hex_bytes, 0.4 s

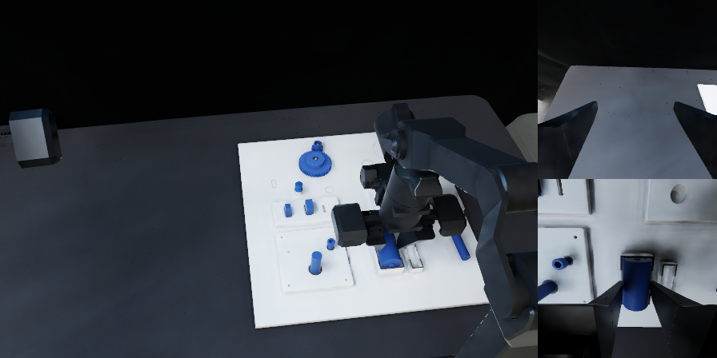R 183 655 418, -1 100 5, 99 0 12, 29. L -341 426 424, -12 65 75, 99 0 16, 86. Camera 701, -1 76 65, 100 1 0

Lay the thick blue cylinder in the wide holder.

7FB80085B800800800B7A800800800800800800000
